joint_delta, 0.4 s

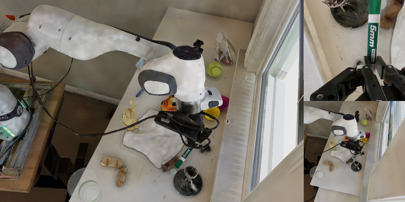R joints 0 40 -17 -68 0 119 -67, 773 -193 63, 15 -23 -96, -81 53 -26, 16. Camera 656 -590 822, -3 60 -80, 100 5 0

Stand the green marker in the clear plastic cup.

R490441506430515533499484
